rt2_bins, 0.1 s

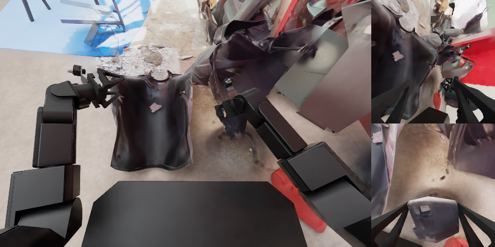R 588 -154 233, 42 11 -90, 41 -91 8, 97. L 604 265 354, 66 -63 -40, 6 -50 87, 84. Base. Camera 220 25 750, 50 0 -86, 0 -100 0

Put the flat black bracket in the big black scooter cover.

0 128 128 128 128 128 128 64 128 128 128 128 128 128 39 129 132 128
